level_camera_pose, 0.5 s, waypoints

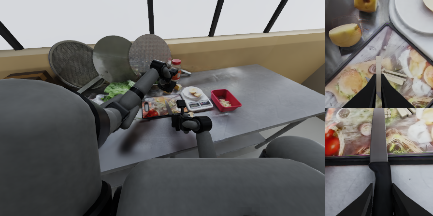R 74 494 382, -29 70 65, 96 19 21, 25. L 51 420 566, 30 85 43, 82 0 -57, 6. Base. Camera 523, 0 72 69, 100 0 0
R518624345471570565596519521025 L513605392530585543582500443006 B500500500

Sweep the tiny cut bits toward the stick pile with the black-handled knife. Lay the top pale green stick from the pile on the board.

R519623346471570565596519521000 L513605392530585543582500443004 B501492500
